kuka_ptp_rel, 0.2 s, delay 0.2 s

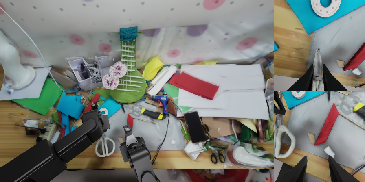R joints -28 10 34 -99 -23 -17 89, 465 -61 117, 39 24 -89, 37 -93 -8, 40. L joints 67 -10 -82 60 86 64 -74, 535 79 80, -7 -3 -100, 27 -96 1, 17. Camera 384 -88 836, 43 -1 -90, 0 -100 1

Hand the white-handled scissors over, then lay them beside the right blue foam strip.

R: PTP_REL {A1 -7.63, A2 2.52, A3 10.03, A4 3.13, A5 -8.83, A6 -5.07, A7 -0.51}
R: GRIP(41.9)
L: PTP_REL {A1 0.57, A2 -2.76, A3 -2.48, A4 0.43, A5 1.35, A6 -5.57, A7 0.19}
L: GRIP(1.4)
